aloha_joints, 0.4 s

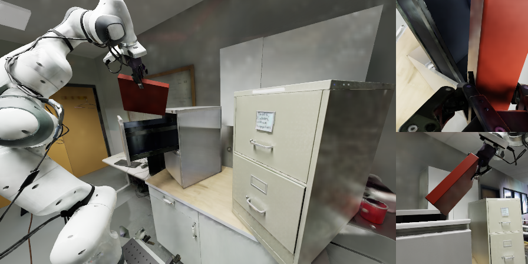R joints -38 -30 24 -74 43 79 59, 388 187 842, 50 40 -77, 61 47 64, 41. Camera -89 -497 730, 81 54 -23, 54 -84 -5
[-0.655, -0.518, 0.421, -1.290, 0.742, 1.382, 1.026, 0.47]

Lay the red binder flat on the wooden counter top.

[-0.622, -0.556, 0.306, -1.392, 0.776, 1.365, 0.928, 0.01]
